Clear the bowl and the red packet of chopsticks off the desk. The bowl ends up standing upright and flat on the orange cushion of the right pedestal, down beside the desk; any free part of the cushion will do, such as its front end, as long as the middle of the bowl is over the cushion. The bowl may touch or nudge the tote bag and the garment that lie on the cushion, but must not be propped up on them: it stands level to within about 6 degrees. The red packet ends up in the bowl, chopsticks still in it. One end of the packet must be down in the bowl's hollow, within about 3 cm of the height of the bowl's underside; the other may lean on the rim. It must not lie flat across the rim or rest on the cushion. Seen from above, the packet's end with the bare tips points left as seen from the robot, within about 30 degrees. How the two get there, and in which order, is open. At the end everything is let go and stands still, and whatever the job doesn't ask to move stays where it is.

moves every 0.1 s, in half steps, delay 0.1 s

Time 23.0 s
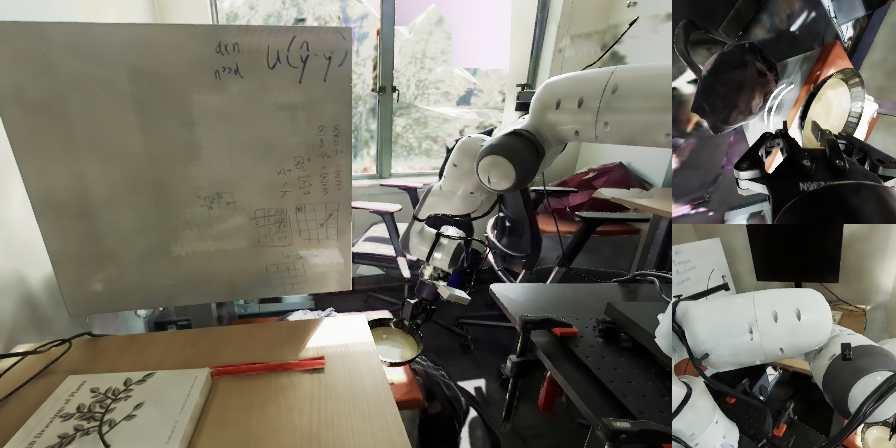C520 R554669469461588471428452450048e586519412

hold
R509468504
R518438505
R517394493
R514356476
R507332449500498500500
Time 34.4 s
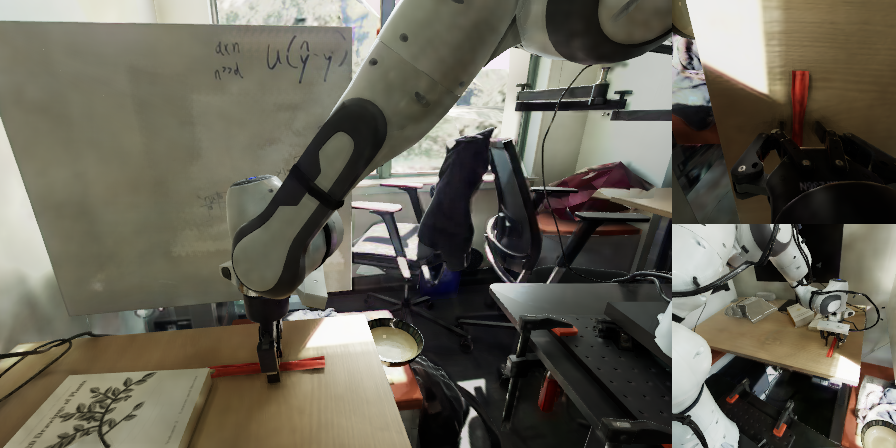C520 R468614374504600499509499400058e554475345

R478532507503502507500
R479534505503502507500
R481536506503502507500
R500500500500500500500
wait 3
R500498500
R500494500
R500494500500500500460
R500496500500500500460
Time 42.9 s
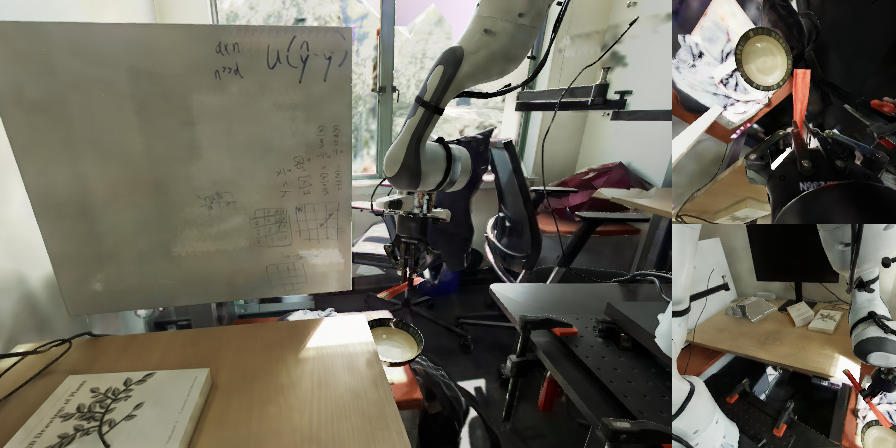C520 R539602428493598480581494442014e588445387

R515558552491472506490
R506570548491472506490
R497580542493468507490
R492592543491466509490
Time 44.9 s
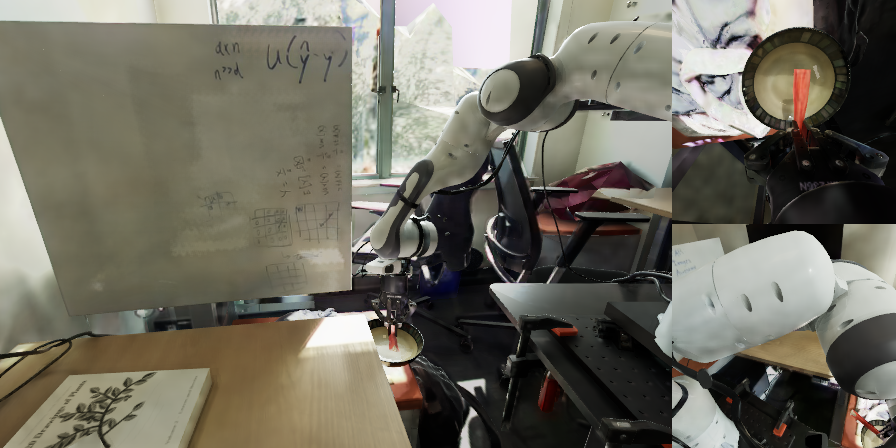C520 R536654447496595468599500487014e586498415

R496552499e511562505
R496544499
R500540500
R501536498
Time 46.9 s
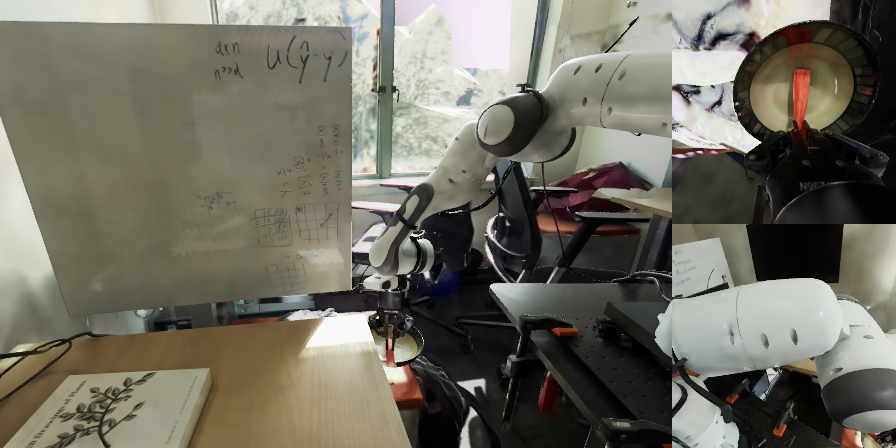C520 R535665447496594467599500488014e588512415

hold
R503500502
R503500502500500500530
R503500502500500500530
R503500502500500500530
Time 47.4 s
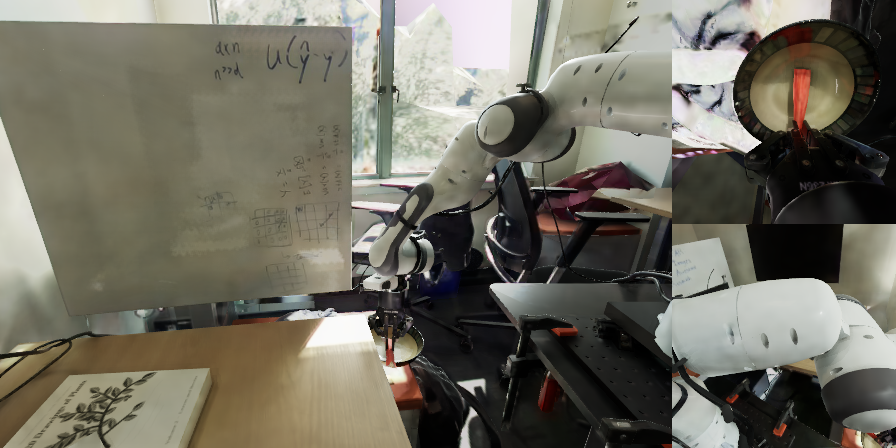C520 R535665447496594467599500488019e588512415

R502498501500500500520
R500498500499500502511
hold
hold
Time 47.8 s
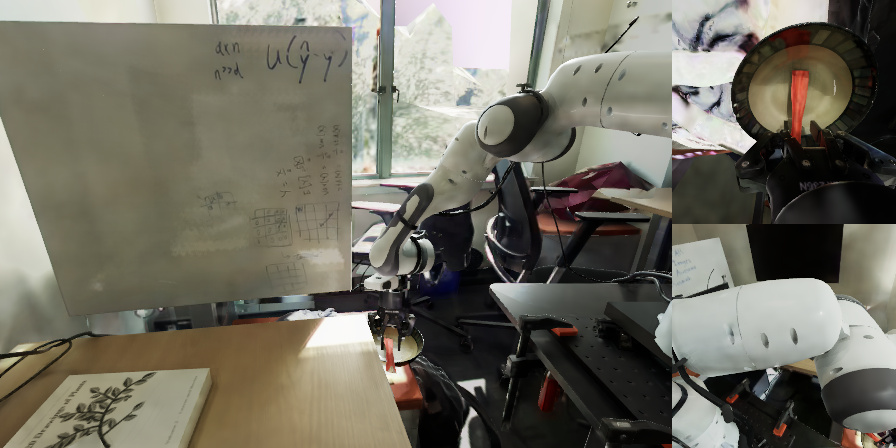C520 R535666447497594467599499488044e588512415

hold
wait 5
R497474500
R497450500
R498416503500502500513
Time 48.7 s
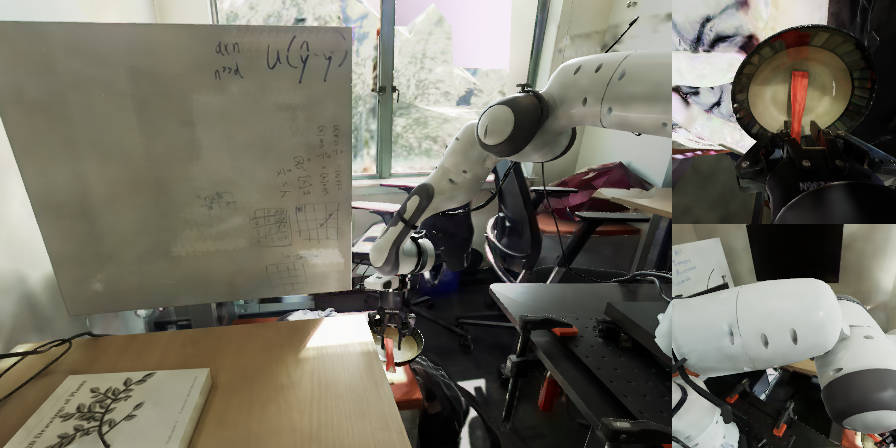C520 R535665448496594467599500488044e588511415

R502388501498500499513
R506368495497500498529
R511358491497502498519e525362510
R515368486497502498531e528370505
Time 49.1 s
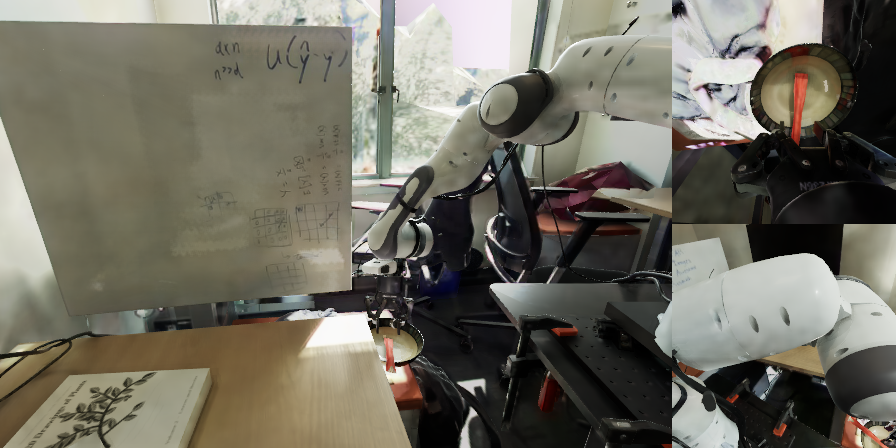C520 R533653452496595468599501489061e588502416

R520382482497504498522
R525420478499502494513
R524452476499502494500
R520476475500502493500
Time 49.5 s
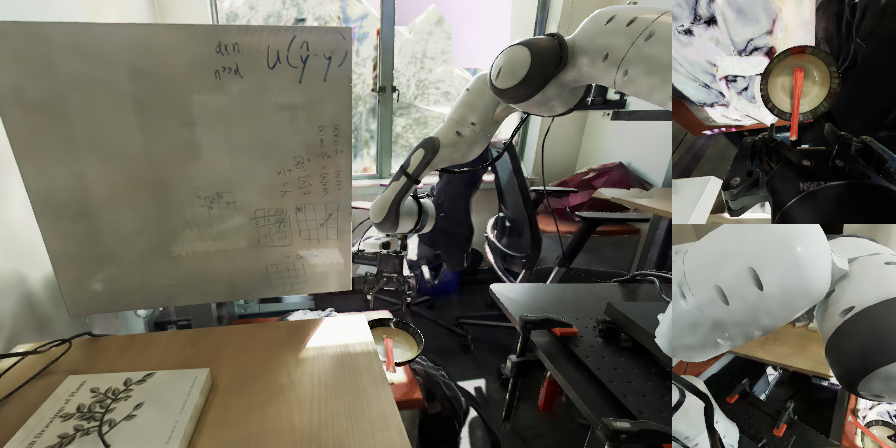C520 R533638453494594466599502489088e591489417

R516488477500502493500
R513490482502502494500
R512490486
R509488491
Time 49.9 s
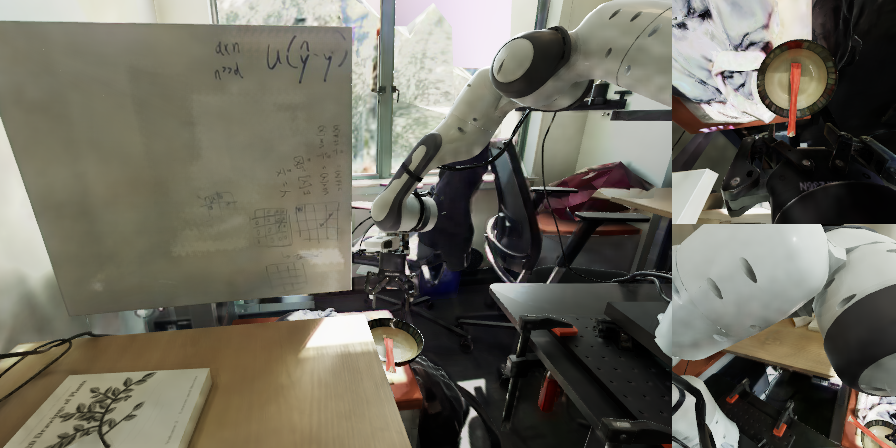C520 R535637450495594465599501489088e592487417

R504490498
R502494501
hold
R500504503
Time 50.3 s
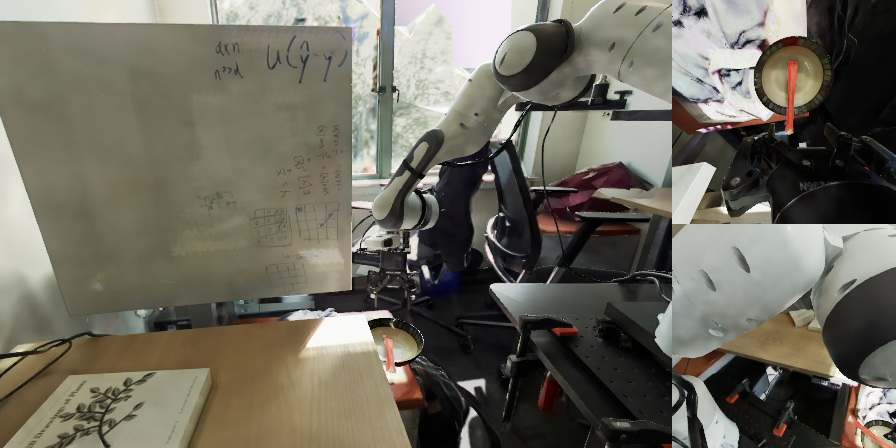C520 R535635449497594466599499488088e592484416

R498506503
R498506503
R498504503
R496504502
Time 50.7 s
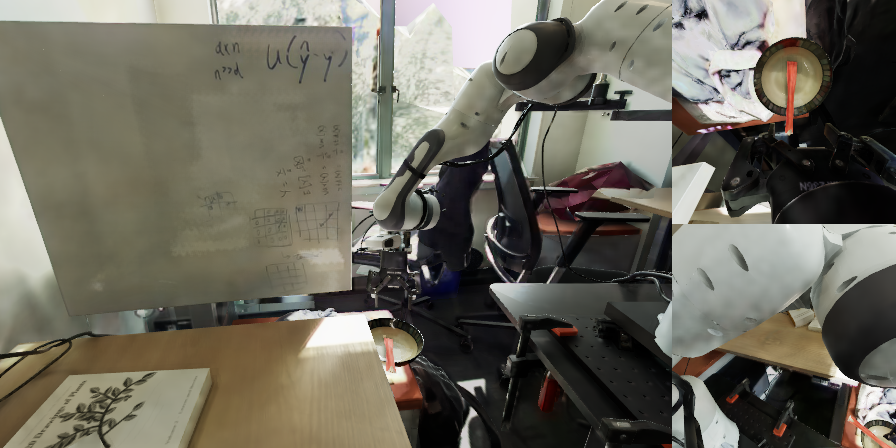C520 R536635449497594467599499488088e592484416

R496504502
R497504500
R499504502
R499504502
R499504502
R499504502
R499504502
R498504503
R498504503
R498502503
R498502503
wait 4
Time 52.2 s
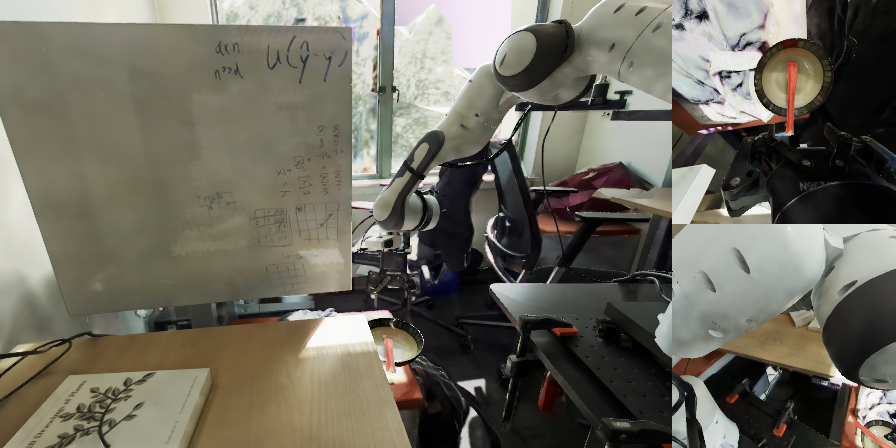C520 R536636450496594467599500488088e592484417

hold
hold
hold
hold
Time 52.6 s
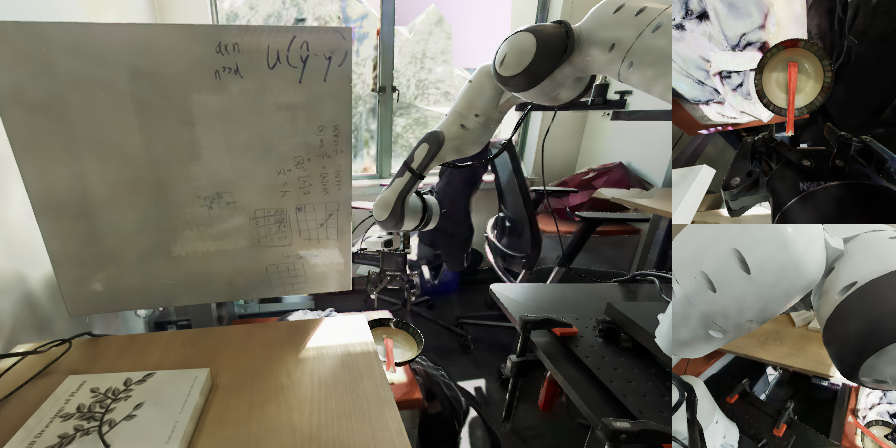C520 R535636450496594467599500488088e592485417

hold
hold
hold
hold
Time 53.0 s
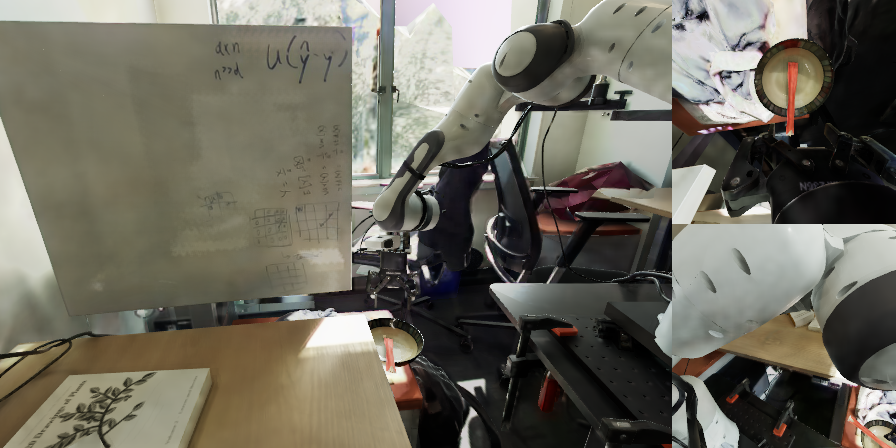C520 R535636450496594467599500488088e592485417

hold
hold
hold
hold
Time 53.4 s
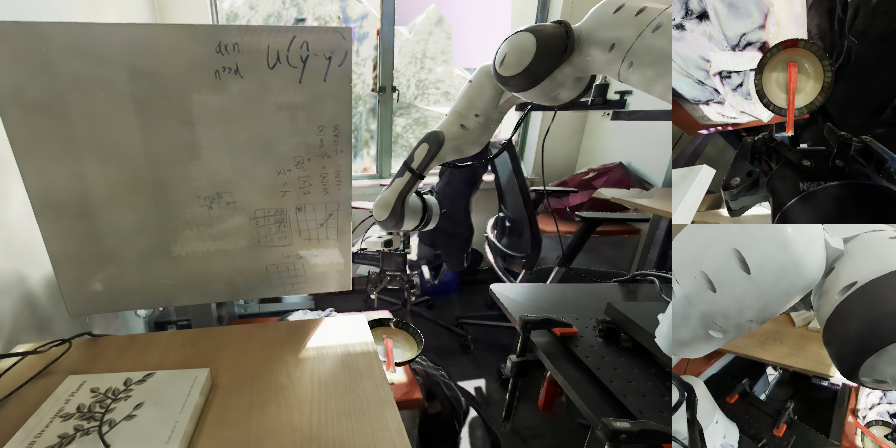C520 R535636450496594467599500488088e592485417

done
